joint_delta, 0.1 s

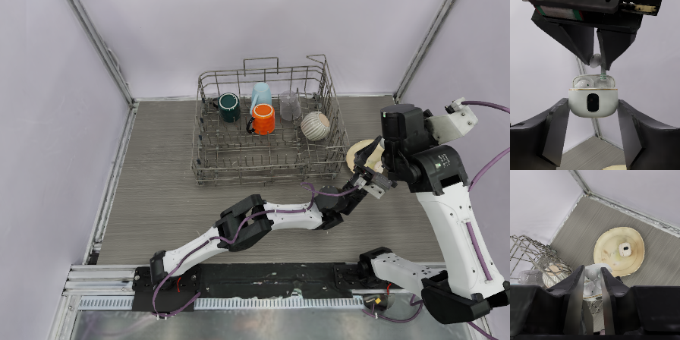R joints 19 61 87 -65 54 60, 259 -343 373, 70 -61 -37, -71 -56 -42, 20. L joints -74 148 116 75 -19 36, 256 -316 318, 50 -57 65, -57 -78 -24, 54. Camera -172 10 941, 51 2 -86, -1 -100 -3

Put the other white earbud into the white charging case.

R506492483488508513495 L503497497499500501489
